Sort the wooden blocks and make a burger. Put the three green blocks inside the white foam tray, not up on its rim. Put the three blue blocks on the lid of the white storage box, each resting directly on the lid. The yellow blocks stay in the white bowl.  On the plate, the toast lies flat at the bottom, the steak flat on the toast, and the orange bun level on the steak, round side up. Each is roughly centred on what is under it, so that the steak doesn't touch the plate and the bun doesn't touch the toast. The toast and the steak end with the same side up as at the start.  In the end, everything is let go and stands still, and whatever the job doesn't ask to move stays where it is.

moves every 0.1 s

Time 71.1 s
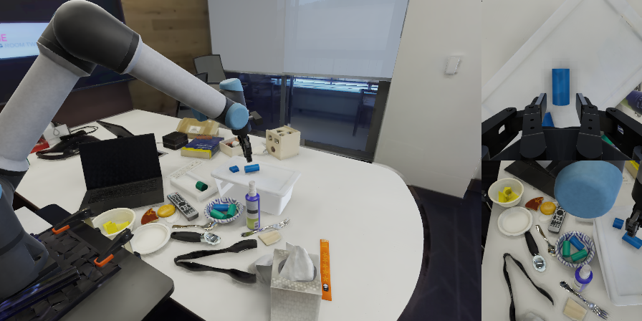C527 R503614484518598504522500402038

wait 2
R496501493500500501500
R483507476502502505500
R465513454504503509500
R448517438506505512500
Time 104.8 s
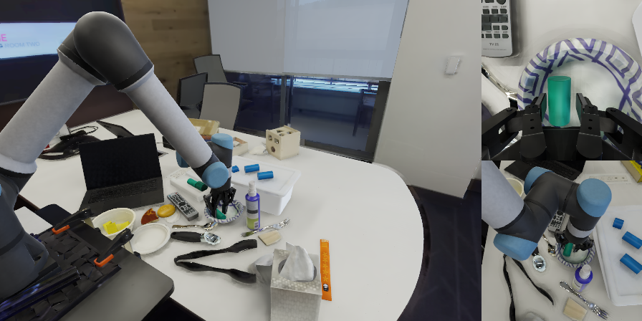C527 R473656450489599491577514562038

R499502500
hold
hold
hold
R499500500500500500462
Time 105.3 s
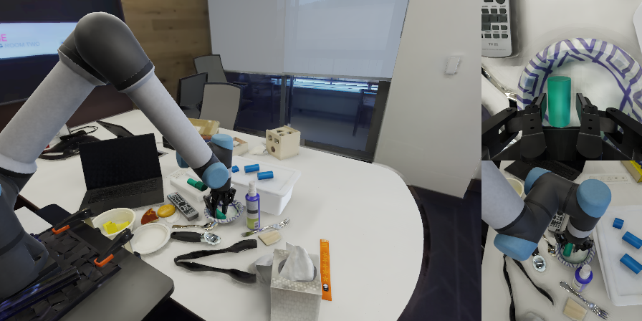C527 R473656450489599491577514562038

R499500500500500500462
R499500500500500500463
R499500500500500500473
R499500500500500500473
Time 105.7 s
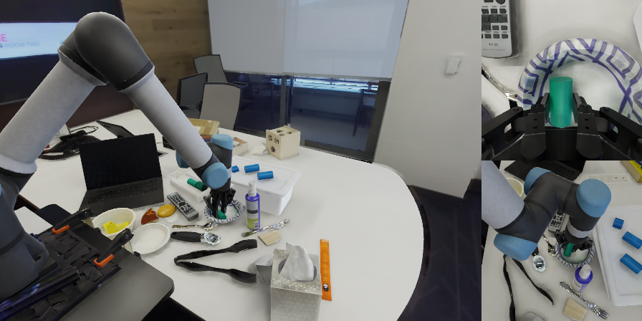C527 R473656450489599491577514562027

R500500500500500500473
R500499500
R500499500
R500489500
R500470500
R500462500
R501473500
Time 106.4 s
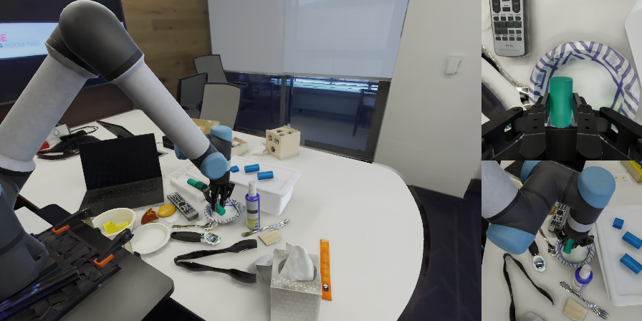C527 R473648449489599491577515562027

R501490500
R501498500
R501498500
R501498501
R501498501
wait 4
R486488515501498499490
